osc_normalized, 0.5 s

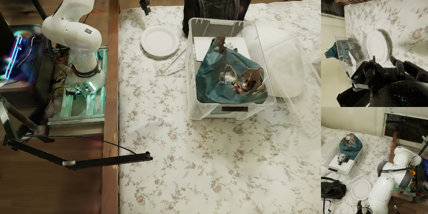R 334 474 126, 28 -73 -62, -22 58 -78, 60. Camera 310 -715 1068, 4 46 -89, 100 -8 1

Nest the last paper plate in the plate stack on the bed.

done
